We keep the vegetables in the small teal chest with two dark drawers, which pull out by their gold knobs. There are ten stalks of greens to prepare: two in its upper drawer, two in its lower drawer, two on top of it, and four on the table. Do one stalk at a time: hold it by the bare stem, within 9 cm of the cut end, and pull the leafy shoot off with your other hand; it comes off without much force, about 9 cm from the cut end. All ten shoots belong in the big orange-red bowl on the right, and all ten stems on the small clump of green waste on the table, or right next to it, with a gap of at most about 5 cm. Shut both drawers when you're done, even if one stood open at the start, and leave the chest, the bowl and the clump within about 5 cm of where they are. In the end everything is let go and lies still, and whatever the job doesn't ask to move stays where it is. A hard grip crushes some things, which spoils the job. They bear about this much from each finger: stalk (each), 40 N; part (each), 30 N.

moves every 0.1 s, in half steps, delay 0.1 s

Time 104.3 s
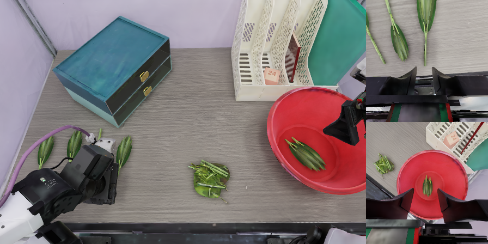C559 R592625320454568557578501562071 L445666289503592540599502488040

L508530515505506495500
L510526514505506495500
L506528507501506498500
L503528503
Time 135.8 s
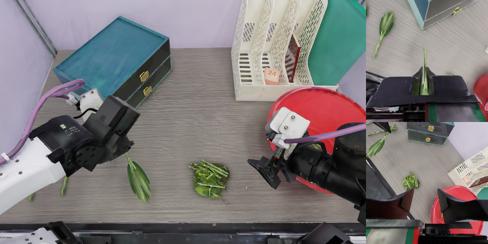C559 R535617298436545563559475577072 L461639316483579559587483547006

R430452507528518514500 L595430548522464474500
R444454516526520514500 L577436544518468475500
R441456519525520516500 L575440543517468477500
R438456518523518517500 L574442539515470478500
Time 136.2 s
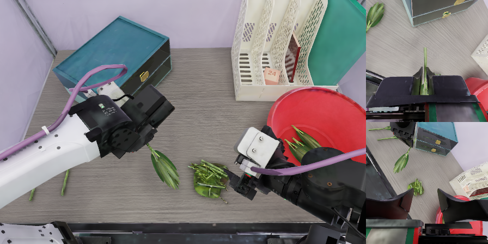C559 R523615295435539565556467576072 L473635320479579558579478558006

R453458518519518518500 L562446534515478480500
R453464518515516519500 L557450531515480480500
R461466524511518520500 L548452527514482482500
R466466521509516520500 L549450529516484482500
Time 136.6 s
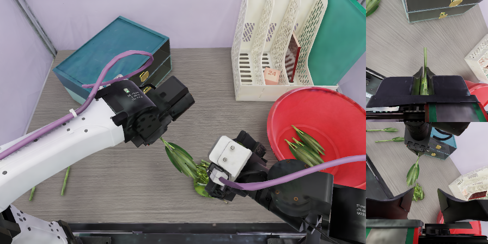C559 R515616296437536568557462573072 L479632322475579556572477565006

R468476520507512519500 L552454528516486482500
R475478523505510519500 L543458524515488484500
R480478526505510519500 L541456525515490484500
R483482523504510517500 L539458525515492486500
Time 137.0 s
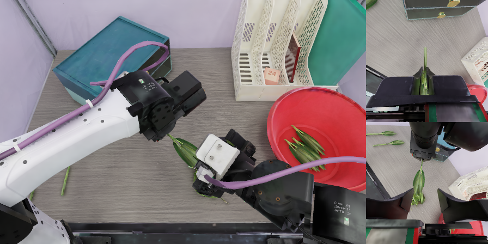C559 R511617297437534569558462572072 L484631323474580554569476569006

R487484522504508516500 L532460521515494486500
R491486523504508516500 L528462520515496486500
R494486524504508516500 L523464519515496486500
R492488525503506514500 L524464521517498485500
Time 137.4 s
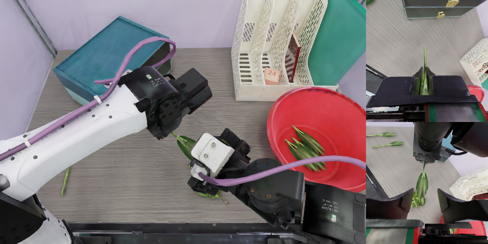C559 R509618299438534571560463571072 L485630324472580553567476570006

R491486521501506514500 L526464520517498485500
R491482515503504514500 L526464522517498485500
R492478510503504514500 L523466519515498486500
R494476510503504514500 L518474516512498489500
